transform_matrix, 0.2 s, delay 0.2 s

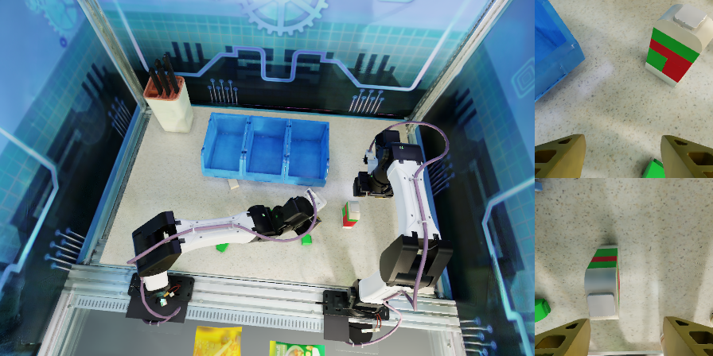R 303 -313 179, 4 -1 -100, 2 -100 1, 49. L 244 -142 143, 50 -56 -66, -75 -66 -1, 47. Camera -84 -30 980, 46 3 -89, 9 -100 1
right matrix: 0.999 0.016 0.044 0.303 0.016 -1.000 -0.009 -0.313 0.043 0.010 -0.999 0.179; gripper: 0.049
left matrix: 0.431 -0.749 0.503 0.244 -0.497 -0.662 -0.560 -0.142 0.753 -0.009 -0.658 0.143; gripper: 0.047

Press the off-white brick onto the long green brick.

right matrix: 0.999 0.035 -0.002 0.294 0.035 -0.999 -0.009 -0.330 -0.002 0.009 -1.000 0.183; gripper: 0.050
left gripper: 0.048
